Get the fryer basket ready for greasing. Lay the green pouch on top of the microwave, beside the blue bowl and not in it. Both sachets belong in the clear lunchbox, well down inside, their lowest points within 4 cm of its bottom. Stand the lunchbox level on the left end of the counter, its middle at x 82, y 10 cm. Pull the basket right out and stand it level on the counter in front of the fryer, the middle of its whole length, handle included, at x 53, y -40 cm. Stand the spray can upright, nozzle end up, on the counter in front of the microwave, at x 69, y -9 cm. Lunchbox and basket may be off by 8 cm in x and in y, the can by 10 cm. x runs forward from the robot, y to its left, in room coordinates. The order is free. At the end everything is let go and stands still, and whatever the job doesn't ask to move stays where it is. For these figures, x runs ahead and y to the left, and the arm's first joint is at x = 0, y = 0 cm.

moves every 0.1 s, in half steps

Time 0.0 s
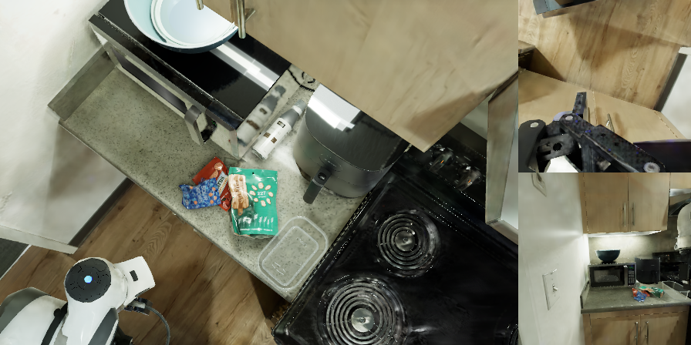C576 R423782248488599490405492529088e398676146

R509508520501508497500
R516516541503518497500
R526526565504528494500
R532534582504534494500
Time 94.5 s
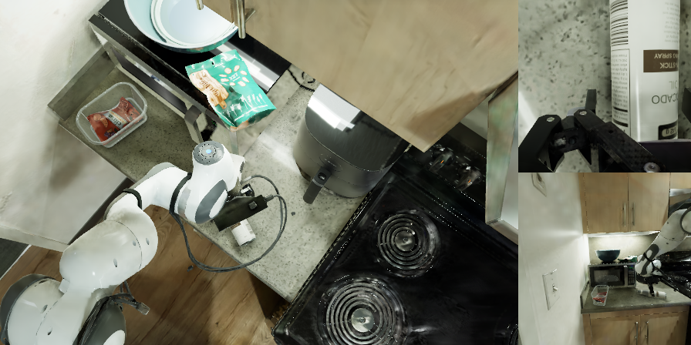C576 R484840306512596476412500453073e420710240

hold
hold
hold
hold
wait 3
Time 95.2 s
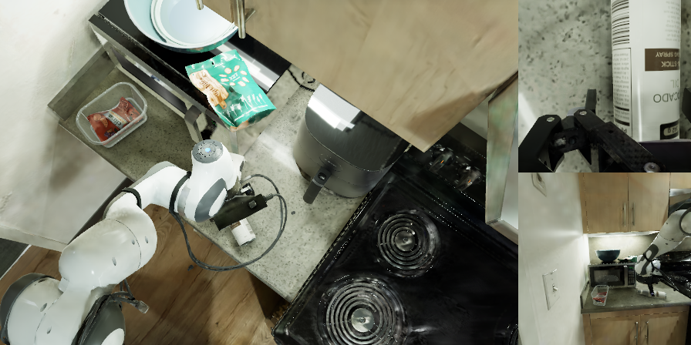C576 R484840306513596475411500453073e419711240

R497500499500500500460
R497500499500500500460
R497500499500500500460
R497500499500500500460
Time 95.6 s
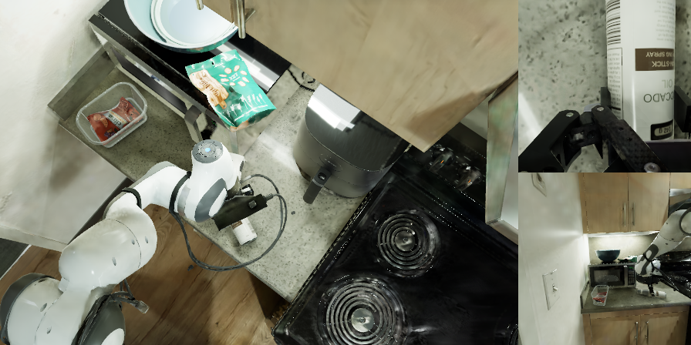C576 R484840306513596475411500453052e419711240

R499500498500500500460
R499500498500500500460
R499500498500500500460
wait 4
R491484503506496504490
R484468508513492508490
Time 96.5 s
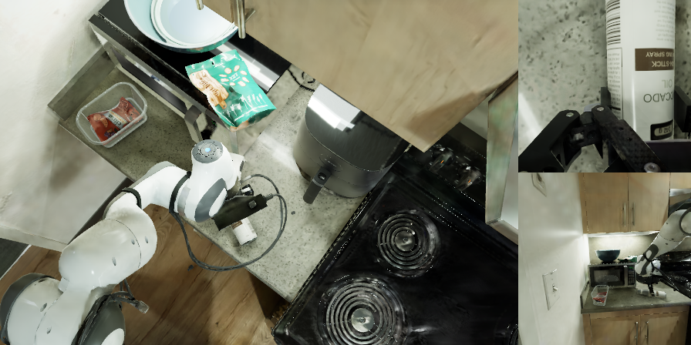C576 R484840306513596476412500453052e420710240

R469440515525484517490
R456414521535478524490
R444398523542478530490
R442392522547476533490
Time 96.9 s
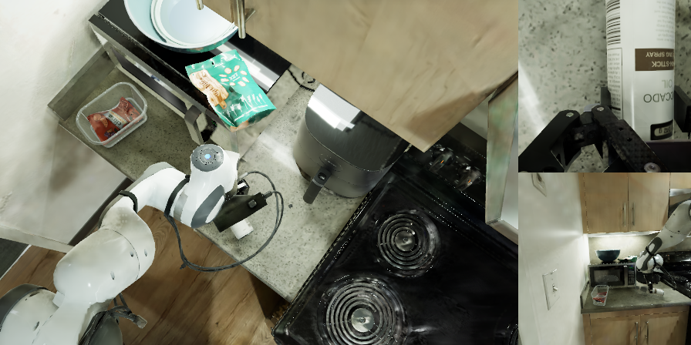C576 R479832310506599489416499446052e421703234

R438406523547478535490
R438422523547480535490
R439446527546484535490
R441464532546486535490
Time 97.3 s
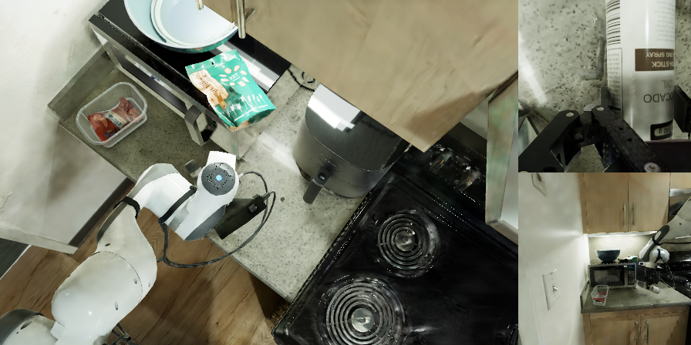C576 R470822315487599510421496439052e424694225

R445476537546488535490
R448480541545490533490
R451480542545490533490
R454478545547490533490
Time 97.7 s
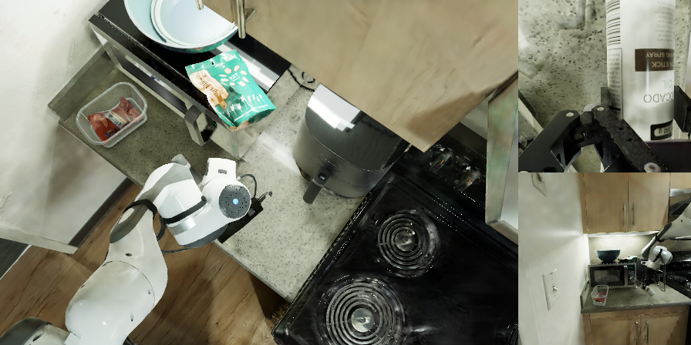C576 R461820320468590528425493434052e429693221

R454478547547490533490
R454482547546490535490
R455482549544490536490
R456482551546492537490
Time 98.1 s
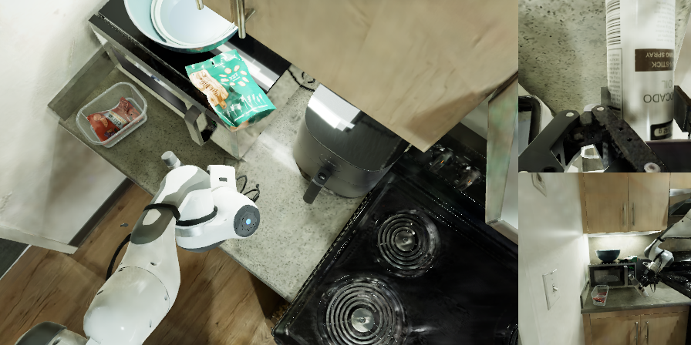C576 R452819325451576542429493430052e435695220

R458480558546492537490
R461478561548492537490
R464478563548492537490
R465476565549494539490
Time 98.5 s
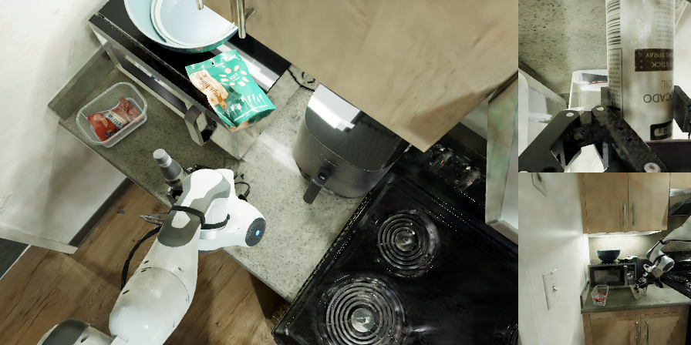C576 R443818330436557552434494425052e442701220

R470476563548496537490
R475478559545498533490
R491480549535500524490
R496486544529500518490
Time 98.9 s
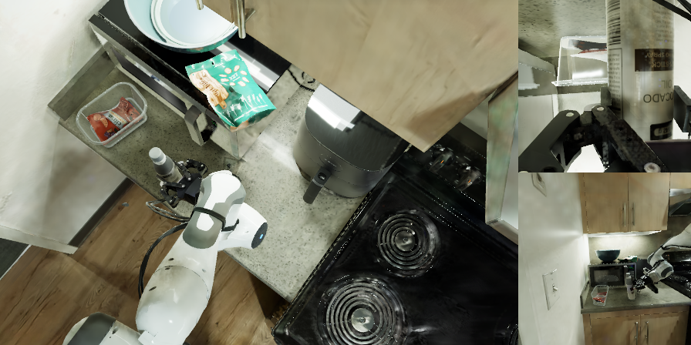C576 R437818335427538556437495422052e449708222

R499488540525502513490
R499488536523502511490
R504492532520504508490
R507496527516504505490
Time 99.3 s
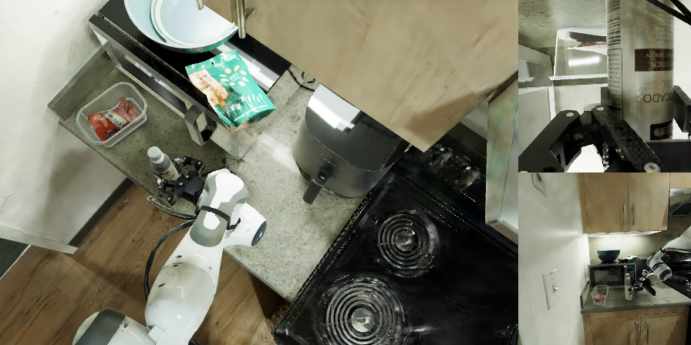C576 R434820337425532557439496421052e451713224

R510498524514506504490
R510498524514506504490
R510498524511506503490
R512494523511506503490
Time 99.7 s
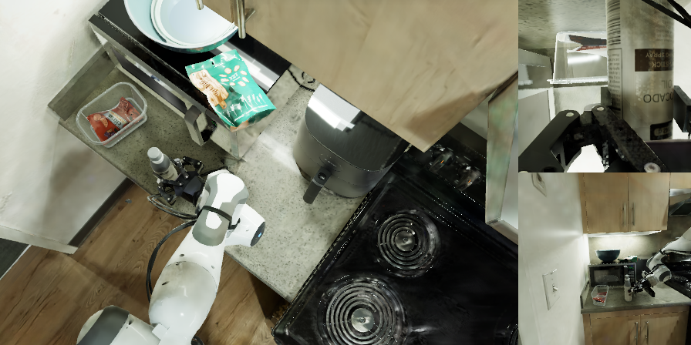C576 R434822338424531557439496421052e452715224

R514490523511506503490
R513490521511506501490
R515490518511506501490
R515490518511506501490
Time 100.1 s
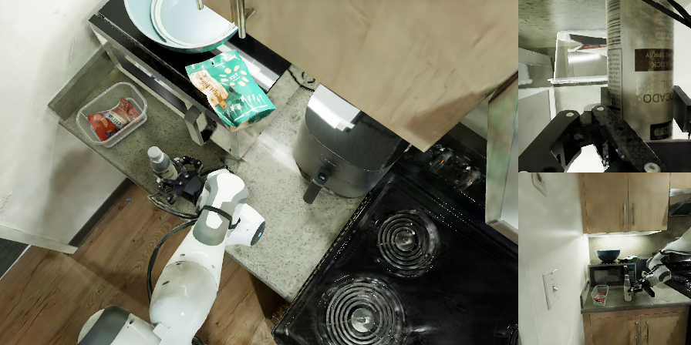C576 R434821338424530558438497421052e452715224

R515490518511506501490
R511490515509504501536
R509492509506502500536
R506494504504502501536
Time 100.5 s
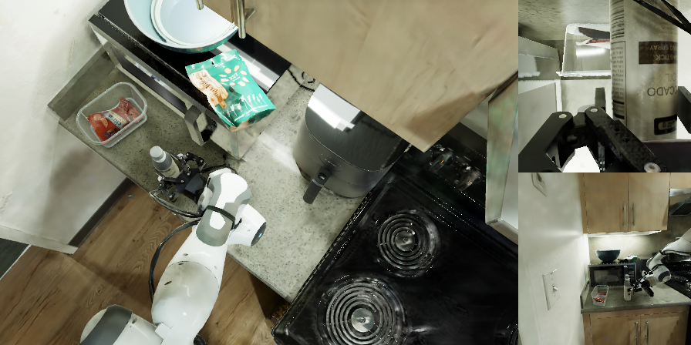C576 R435820340426528561437500422064e453716225

R502498499502500499528
R499502496500500500520
R497504497498500501511
R497504497
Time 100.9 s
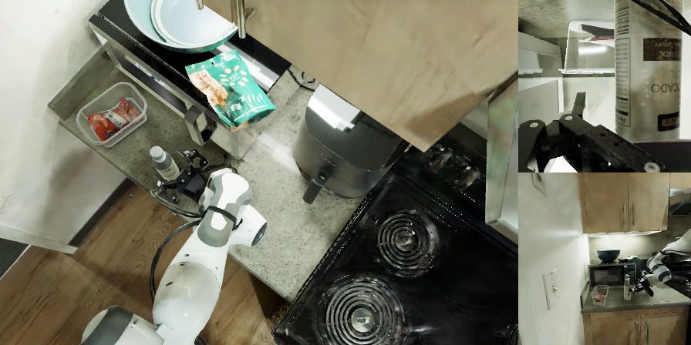C576 R436820341426527561437500423088e453716224

R497502497
R497502497
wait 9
R520488485496500495500
R538478468492500490500
R560468453486500484500
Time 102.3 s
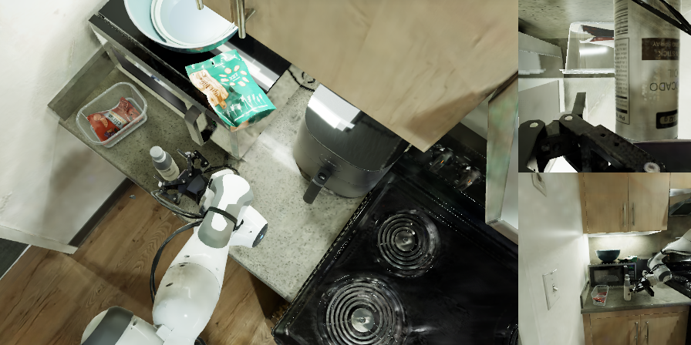C576 R438819339426529561436500423088e453715223

R572462438480502479500
R576458430476502479500
R577460428470510479500
R576462430464518480500
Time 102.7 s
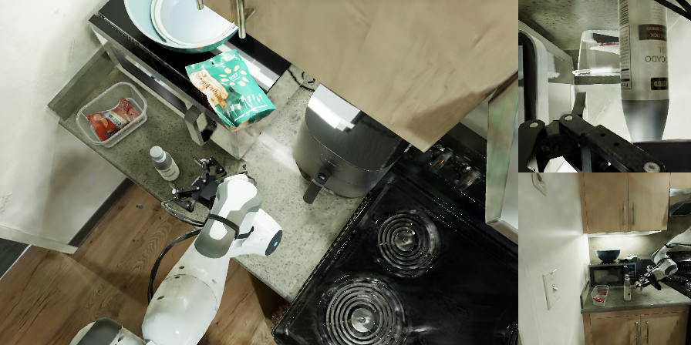C576 R448814333430538560434499425088e450707219

R559472442469518483500
R558474445467520484500
R561474444463522483500
R552482453468518485500
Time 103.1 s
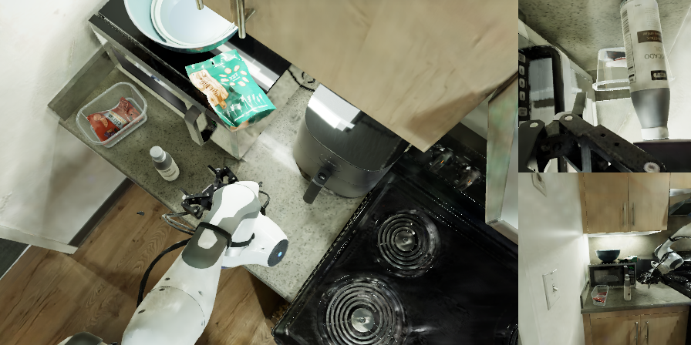C576 R458809327440551561426492433088e445698214

R556476454467522484500
R562474452465524484500
R552478459470520485500
R557472456470522485500
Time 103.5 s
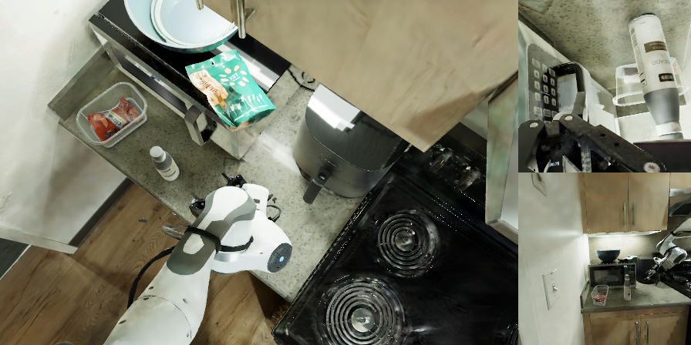C576 R467806321449563559419487443088e440692211

R564470453465526484500
R554478461470520487500
R558472459470522485500
R566472457467526484500
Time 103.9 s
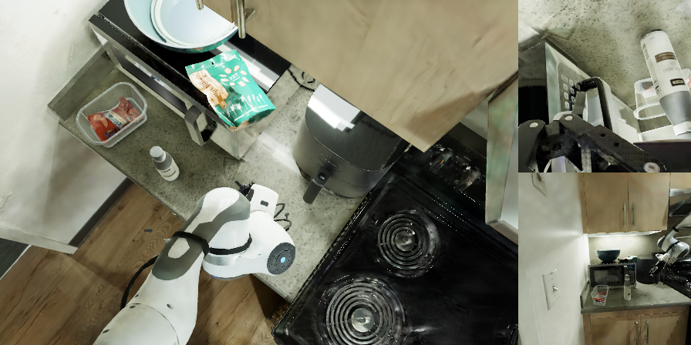C576 R476801315460575553411484456088e435687208

R555478463472522484500
R562474465472524484500
R570472462470528485500
R558478470475524487500
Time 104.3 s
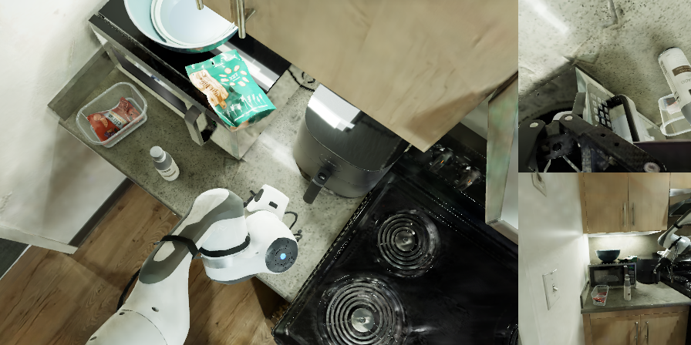C576 R485798309471584546406484470088e432685206

R569476479475530487472
R582478485474534485472
R567484492479528488475
R577486502483532487485
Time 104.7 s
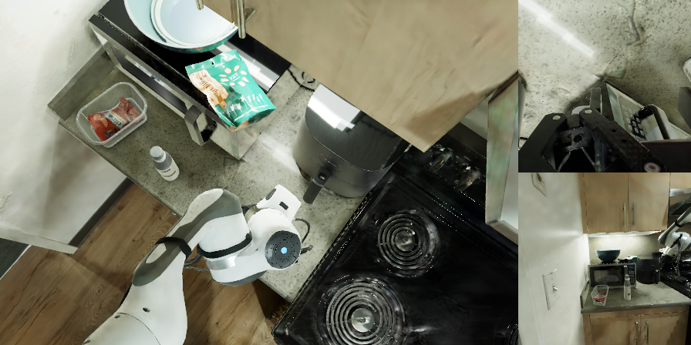C576 R494795306481590540402485486063e430684206

R587490507483538487494
R573494509485530488500
R581502521488534489500
R592508530490540489500
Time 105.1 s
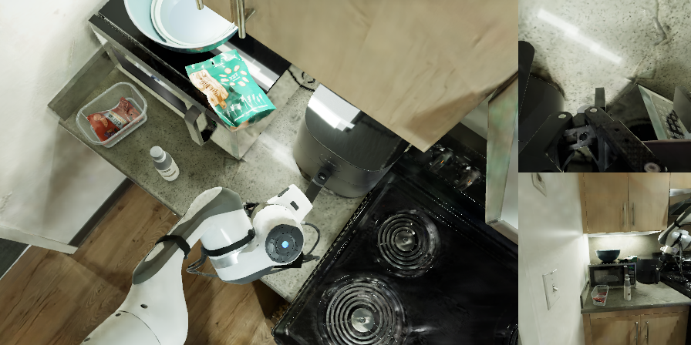C576 R503793306490592537401488505061e431685207

R579512528492532490500
R585516535492534490500
R594516540494540487500
R580512537494532489500
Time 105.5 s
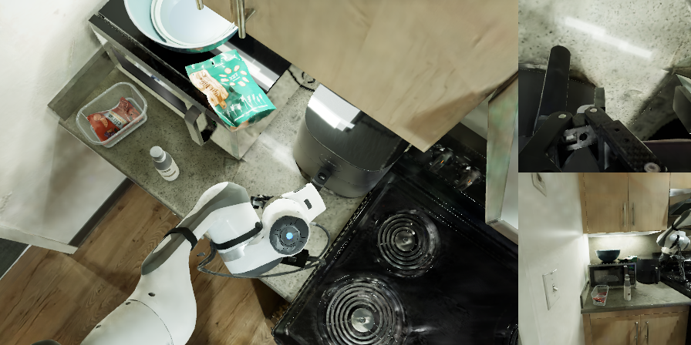C576 R513794308500594535403491524061e433688211

R583514540494534487500
R585514539494536489500
R582512536496532489500
R575512536496528489500
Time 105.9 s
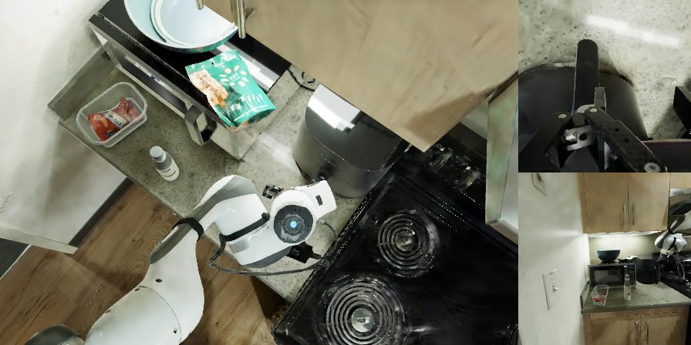C576 R521796311507594533408493538061e435692216

R570510532494526489500
R563508530494522489500
R554508530494520489500
R547508527497516491500
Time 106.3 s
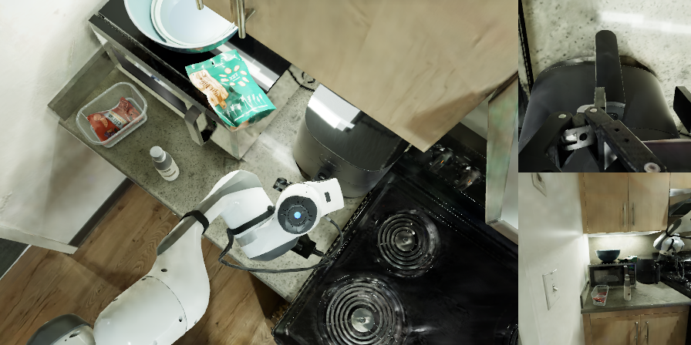C576 R529797313513594531414495550061e437696220

R542506524497512491500
R539506521497510491500
R539504521495510491500
R539504521495510491500
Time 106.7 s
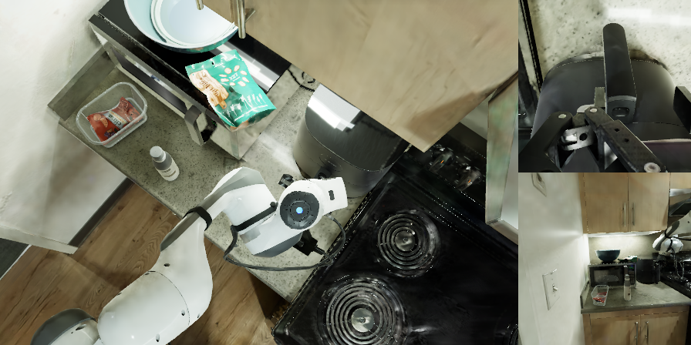C576 R532797315515594530417496555061e437699222

R534504518495508491500
R527506516496506493500
R520504515496504493500
R517504513496502493500
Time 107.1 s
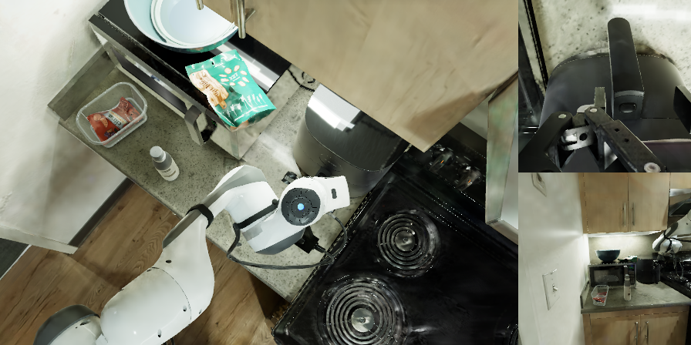C576 R534798316517594529419497558061e438700223

R515502512496500493500
R514502510496500493500
R511502509496500495500
R509504508
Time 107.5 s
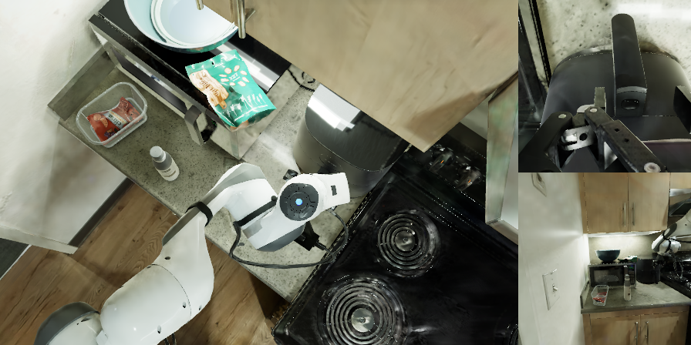C576 R535798317519594528419499558061e438701224

R506502504
hold
hold
hold
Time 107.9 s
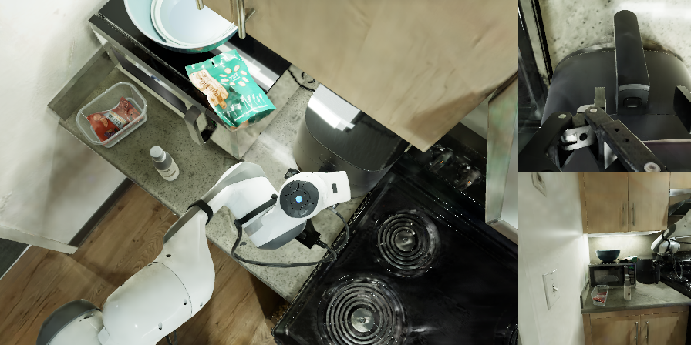C576 R536798317520594527419500558061e438702225

R497498497
R497500497
R497500497
R497500497
R497500497
R497500497
R497500497
R501516504
R506532511
R508542516
R511548521
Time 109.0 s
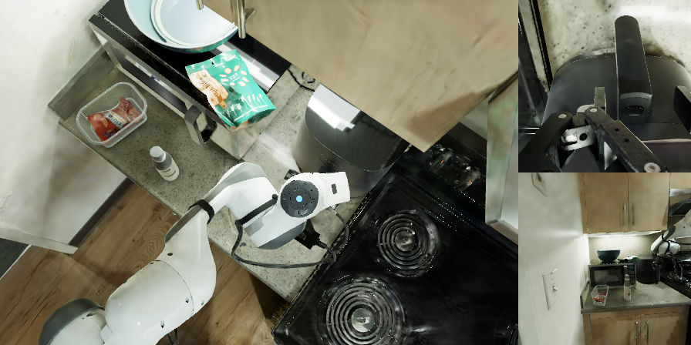C576 R536801317519595526419501558061e439703226

R515546527
R516544528
R515530527506500498500
R515528527508500497500
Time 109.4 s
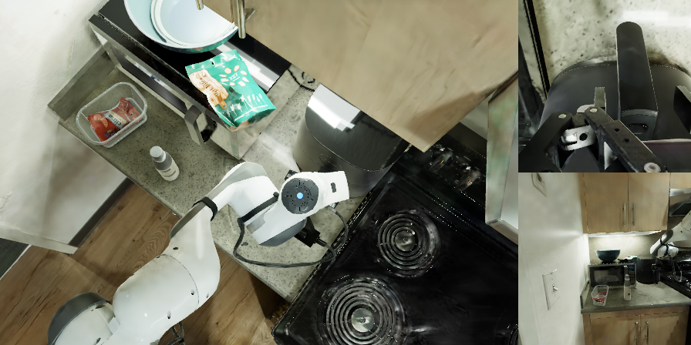C576 R537807318519595524418502558061e440707228

R515524527508500499500
R515524525508500499500
R514518523508502499500
R514518523508502499500
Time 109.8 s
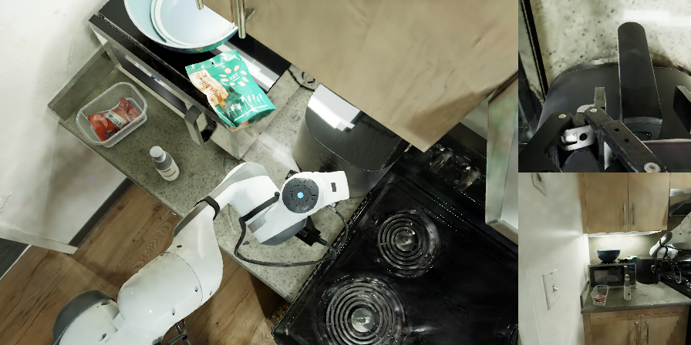C576 R538811319520595524418502558061e441710229

R512518523508500499500
R512518523508500499500
R512520523508500499500
R511516521508500499500
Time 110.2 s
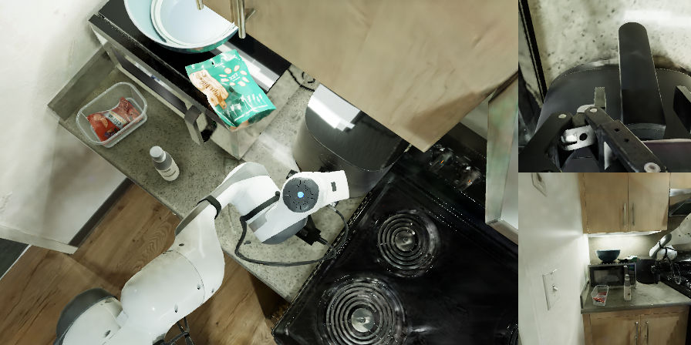C576 R538813320520595524418502558061e442711230

R509510522508500499500
R509506520509500501500
R508502518509502501500
R508502518509502501500
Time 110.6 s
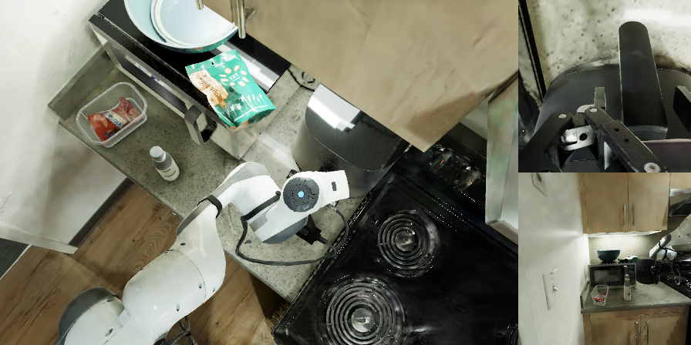C576 R538814320520595525418502558061e443712231

R508502516508500499500
R507504515506500500500
R503504509504500499460
R502502506502498499460
